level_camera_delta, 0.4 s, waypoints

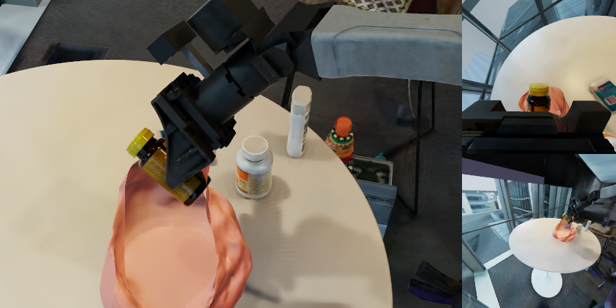R -64 649 551, -73 67 -15, 21 43 88, 46. Camera 818, 0 74 67, 100 0 0

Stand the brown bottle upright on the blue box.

R484496596522461556454
